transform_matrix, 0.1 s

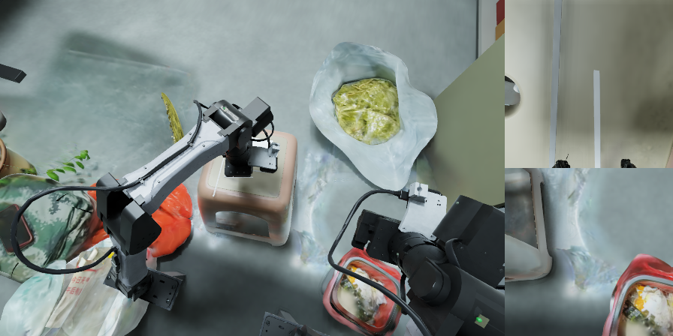R 277 -273 711, 48 0 -88, 1 -100 0, 94. L 367 52 538, 1 -8 -100, -96 -28 1, 22. Camera 127 -57 1199, 36 12 -93, 32 -95 0
right matrix: 0.876 0.013 0.483 0.277 0.013 -1.000 0.002 -0.273 0.483 0.004 -0.876 0.711; gripper: 0.094
left matrix: 0.277 -0.961 0.011 0.367 -0.957 -0.277 -0.080 0.052 0.080 0.012 -0.997 0.538; gripper: 0.022

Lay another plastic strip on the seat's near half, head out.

right matrix: 0.875 0.012 0.484 0.277 0.013 -1.000 0.003 -0.273 0.484 0.004 -0.875 0.711
left matrix: 0.310 -0.951 0.004 0.360 -0.948 -0.310 -0.072 0.055 0.070 0.019 -0.997 0.516; gripper: 0.023
